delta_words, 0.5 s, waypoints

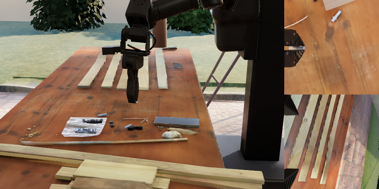R 164 261 2569, -77 60 -23, -30 -1 95, 108. L -29 466 1500, 0 100 -1, 34 0 94, 7. Camera 516, 0 29 96, 100 -1 0

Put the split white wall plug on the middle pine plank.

L left 23 up 17 away 195 tipaway 0 close 7
